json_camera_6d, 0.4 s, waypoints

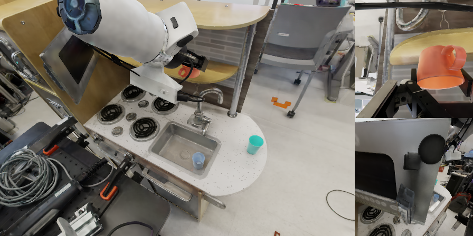R 47 -159 507, 49 -5 87, -81 -40 43, 58. Camera 602, -9 -65 -76
{"arm": {"position": [0.047, -0.159, 0.507], "rotation": [-0.329, 0.915, 0.234, -0.809, -0.401, 0.430], "gripper": 0.058}}

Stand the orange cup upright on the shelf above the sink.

{"arm": {"position": [0.090, -0.180, 0.567], "rotation": [-0.339, 0.911, 0.237, -0.799, -0.411, 0.439], "gripper": 0.018}}
